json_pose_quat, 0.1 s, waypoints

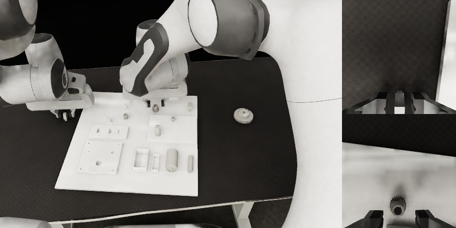R 576 -2 42, -2 -1 -100, 0 -100 1, 36. L 569 293 20, 0 0 -100, 0 -100 0, 26. Camera -122 3 726, 69 -5 -73, -7 -100 0
{"right": {"position": [0.576, -0.002, 0.042], "rotation": [0.005, 1.000, 0.001, -0.008], "gripper": 0.036}, "left": {"position": [0.569, 0.293, 0.020], "rotation": [0.002, -1.000, 0.001, -0.001], "gripper": 0.026}}

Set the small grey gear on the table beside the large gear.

{"right": {"position": [0.578, 0.000, 0.032], "rotation": [0.000, 1.000, 0.003, -0.001], "gripper": 0.039}, "left": {"position": [0.567, 0.292, 0.047], "rotation": [0.000, -1.000, -0.001, -0.002], "gripper": 0.027}}
